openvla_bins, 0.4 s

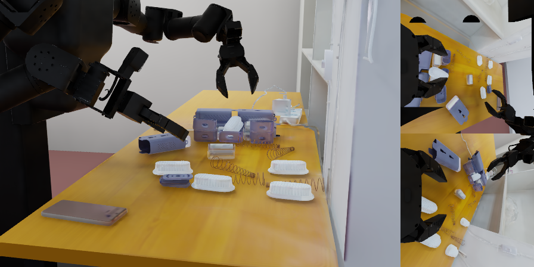R -52 3 1135, 71 45 54, 52 18 -83, 102. L 123 -124 1422, 14 88 -45, -99 16 0, 74. Camera 341, 0 -98 -22

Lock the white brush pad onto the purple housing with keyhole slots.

100 121 203 128 93 119 240 120 146 131 160 193 157 153
